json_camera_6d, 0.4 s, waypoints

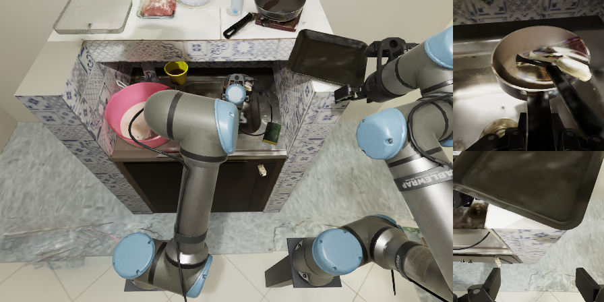R 358 -145 694, -4 6 100, 100 -3 4, 88. L 46 -259 1193, 5 -18 98, 100 9 -4, 32. Camera 1085, 2 -53 -85
{"right": {"position": [0.358, -0.145, 0.694], "rotation": [-0.034, -0.998, 0.055, 0.999, -0.032, 0.044], "gripper": 0.088}, "left": {"position": [0.046, -0.259, 1.193], "rotation": [0.083, -0.980, -0.182, 0.995, 0.091, -0.037], "gripper": 0.032}}

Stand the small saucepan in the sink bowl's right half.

{"right": {"position": [0.358, -0.145, 0.694], "rotation": [-0.034, -0.998, 0.055, 0.999, -0.032, 0.044], "gripper": 0.088}, "left": {"position": [0.034, -0.178, 1.277], "rotation": [0.030, -0.984, -0.178, 1.000, 0.028, 0.013], "gripper": 0.000}}
